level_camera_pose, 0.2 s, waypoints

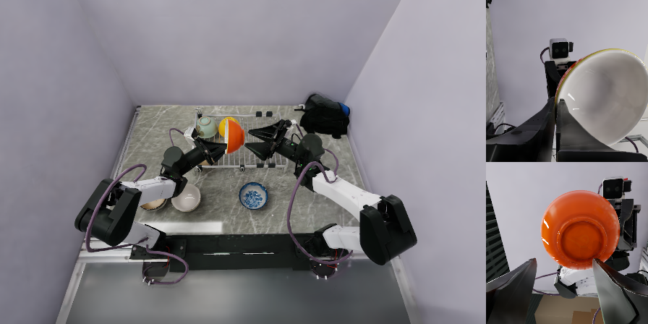R 41 546 414, -86 -11 50, -15 99 -4, 65. L -48 610 428, 79 -12 60, -16 -99 1, 6. Camera 855, 2 86 51, 100 -2 0
R510636354414489550485599496065 L488652357579488560484401501006

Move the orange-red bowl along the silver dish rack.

R523646360415509552509600498065 L488650363579491560488401502000
